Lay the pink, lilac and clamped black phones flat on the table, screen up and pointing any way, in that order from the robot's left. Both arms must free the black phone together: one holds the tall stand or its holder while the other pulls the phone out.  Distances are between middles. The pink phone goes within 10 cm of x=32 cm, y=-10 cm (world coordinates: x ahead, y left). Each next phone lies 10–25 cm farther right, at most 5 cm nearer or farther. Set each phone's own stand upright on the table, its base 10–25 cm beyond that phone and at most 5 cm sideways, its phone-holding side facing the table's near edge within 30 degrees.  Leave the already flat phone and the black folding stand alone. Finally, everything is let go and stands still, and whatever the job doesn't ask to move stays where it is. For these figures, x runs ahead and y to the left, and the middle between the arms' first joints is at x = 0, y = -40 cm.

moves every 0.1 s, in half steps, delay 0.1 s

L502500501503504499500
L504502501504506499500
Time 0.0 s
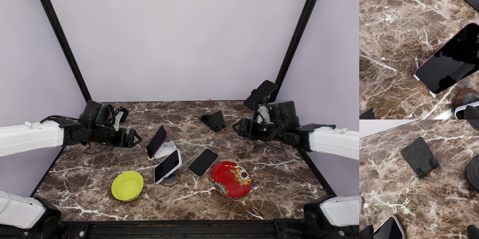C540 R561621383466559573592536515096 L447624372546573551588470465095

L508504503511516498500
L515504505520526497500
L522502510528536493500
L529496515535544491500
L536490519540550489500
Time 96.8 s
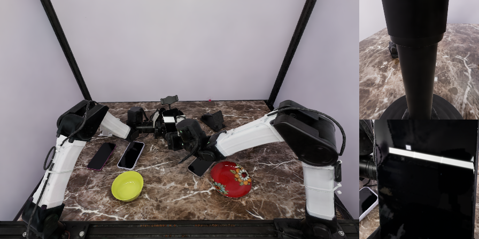C540 R489630385456544578589512544069 L487644411596518521521499402017

R501506498
R503506499
R502504501
R502504501
R500504500
R500504500
R500504500
R500504500
R500504500
R500504500
R506504494497502497490 L500500500498500499539
R513504488493504495490 L500500500498500499539
R528504470483506489490 L500500500500500500534
R540500455475510487490 L501496504
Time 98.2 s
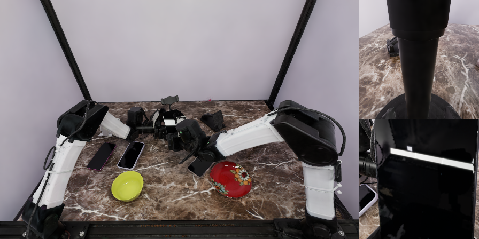C540 R490632384457547578590511543069 L487644411596518519520496402053

R547496434466514483490 L500496506506498500500
R545488416460516481490 L500494506506498500500
R523500411454518479490 L494494506506498500500
R508516413452520474490 L486492503506498500500
R490538428451520472490 L465488498
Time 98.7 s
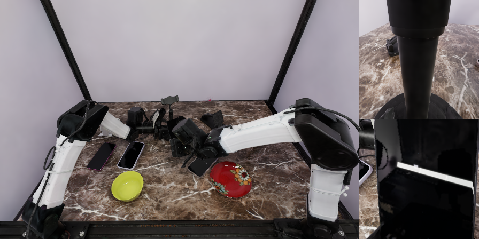C540 R495633373467566567593510535069 L487644410596518519520495402054

R477566439448520467490 L444484495506498500500
R471598451444520461490 L424474492506498500500
R471608458441518458490 L414466491506498500500
R492582463453514464490 L438472490506500500500
R499570466460510469490 L442468484502494505540
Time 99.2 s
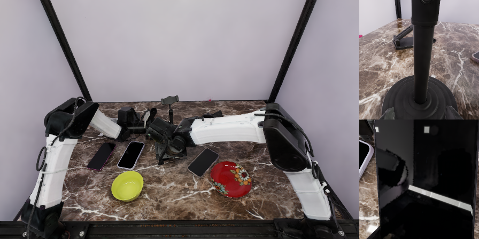C540 R481643368483586547597507522069 L474641409595519523524496403054

R508566467464510470490 L444468478499488510540
R504550476472508477490 L453480477495490509527
R510562478478506479490 L448466486493480513500
R525570477482504479490 L443464488489472517500
R522556480487502483490 L450480484485472518500
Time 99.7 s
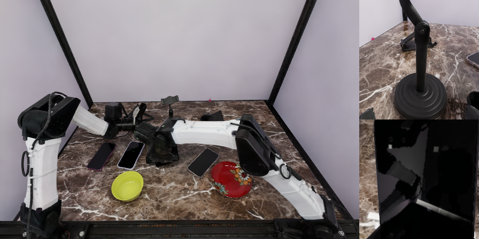C540 R479652365492593535598502518069 L465632404593523529531495405094

R515538486490502488490 L441472487486466522500
R515522488493502489490 L435472492483462524500
R514510490494502492490 L438494489479466522500
R516508491496502492490 L435490485479462524500
R519514490495500490490 L432490482476460525500
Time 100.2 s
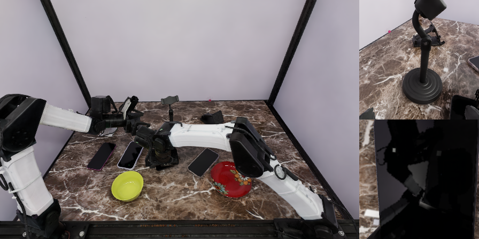C540 R478655365493594533598501517069 L457621401585532542545495411094

R519514490495500490490 L438506482475464523500
R519512490495500490490 L431496480475462523500
R516512491496500492490 L425496479474458525500
R510508495 L433510480472462524500
R506506496 L428502474472460524500
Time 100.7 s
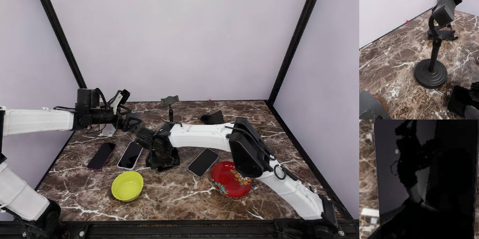C540 R480656364496595532599499517069 L447612396572544554562495422094

R508506496 L423500472472458524500
R506506496 L431504480473462522500
R507506498 L426492480477460522500
R505504498 L429488485480462520500
R505504498 L429488485480462520500
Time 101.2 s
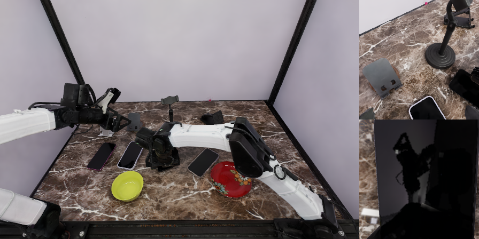C540 R480656364496595532599499517069 L436609388554559560577494437094

R505504498 L443490492486470516500
R503504499 L450494497488474515500
R503504499 L456500499489476513500
R503504499 L458500500489478513500
R503504499 L461492503492480510500
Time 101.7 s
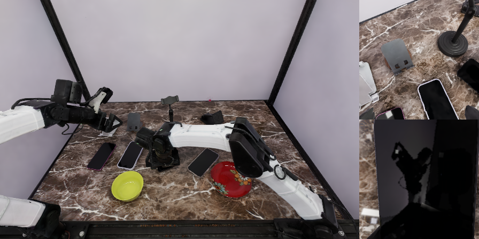C540 R480656364496595532599499517069 L429607384542566562584496446094

R503504499 L464486506497482509500
R503504499 L469488508497484508500
R503504499 L471490509497484508500
R503504499 L473490510497486508500
R503504499 L471490509497484508500
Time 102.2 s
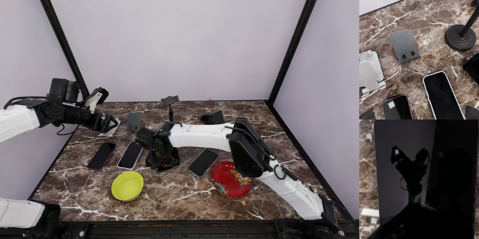C540 R480656364496595532599499517069 L424607381535570562588497452094

R503504499 L476490513500488506500
R503504499 L482490515501490504500
R503504499 L486490516501492504500
R503504499 L489490517501492504500
R503504499 L489490519501492503500
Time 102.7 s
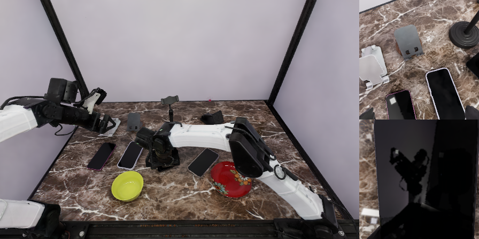C540 R480656364496595532599499517069 L423607380533572561589498455094

R503504499 L491488520503492503500
R503504499 L493492519501494503500
R503504499 L495502513
R503504499 L497508508
R503504499 L497508501
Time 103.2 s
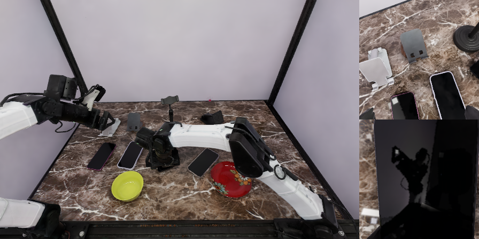C540 R480656364496595532599499517069 L422605383530571563590500457094

R503504499 L500502500
R503504499
R503504499
R503504499
R503504499499500497527
R503504499499500497527
R503504499499500497526
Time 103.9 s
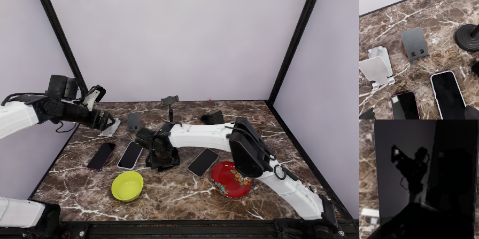C540 R480656364496595532599498517093 L421606383530572563591500458094

hold
hold
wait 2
R499498497
R499490497
R498476493
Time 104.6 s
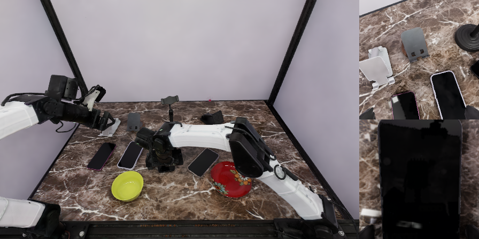C540 R480656364497595532599498517094 L421606383530572563591500458094

R499460491
R498438489
R490416488
R481398487505500510500
R478390484505500510500
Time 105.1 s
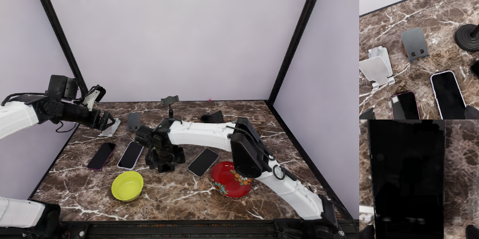C540 R482650362501596530598493517094 L421606383530572563591500458095

R490388480507500509500
R501380479511502510500
R531382479517502511500
R551362482525502513500
R536362494527502518500
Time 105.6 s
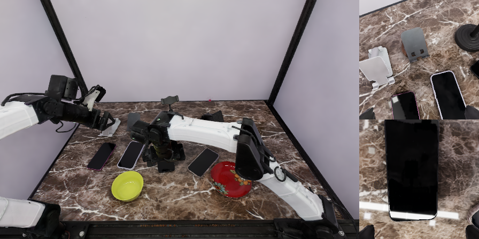C540 R488642356508596528597487518094 L421606383530572563591500458095

R521350507534502529500
R517368511538502531500
R528402506532502522500
R518408509530502523500
R492414516527502527500
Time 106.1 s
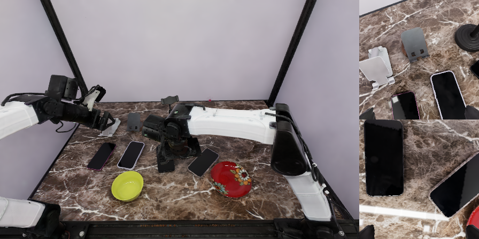C540 R497628354505593537598488518094 L421606383530572563591500458095

R482428519523502525500
R479438518520502522500
R480442514518502521500
R481442512516502521500
R481442512516502521500
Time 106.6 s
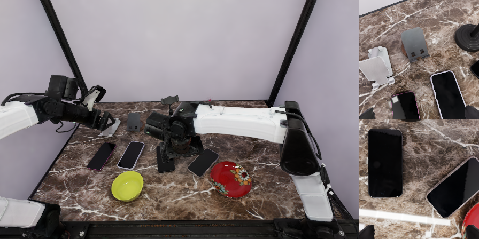C540 R498626354503591541598489517094 L421606383530572563591500458095

R483446511514502520500
R487454508512502515500
R492474506507500509500
R497496503
R497510501
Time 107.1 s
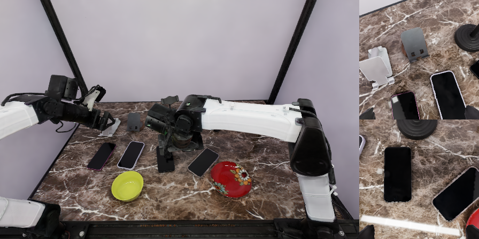C540 R495617356494588548599498516094 L421606383530572563591500458095

R500510500
R503512499
R503512499
R503512499
R501508498
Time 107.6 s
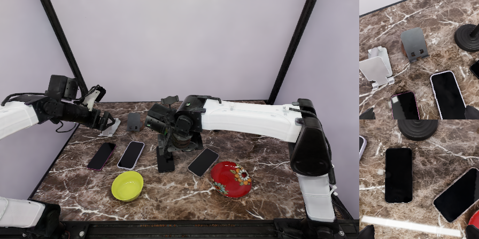C540 R495617356494588548599498516094 L421606383530572563591500458095

R500508500
R500506500
R500506500
R500506500
R500506500
R500506500
R500506500
R500506500
R500504500
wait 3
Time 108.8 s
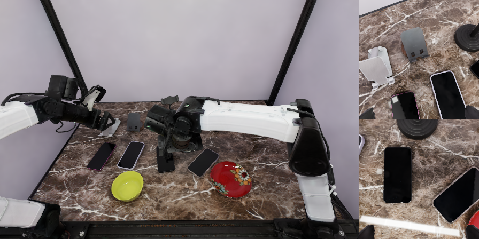C540 R495618356495588548599497516094 L421606383530572563591500458095

hold
hold
hold
hold
hold
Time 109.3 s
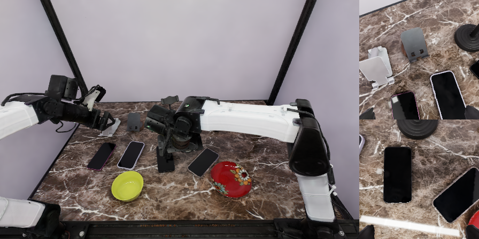C540 R495618356495588548599497516094 L421606383530572563591500458095

done
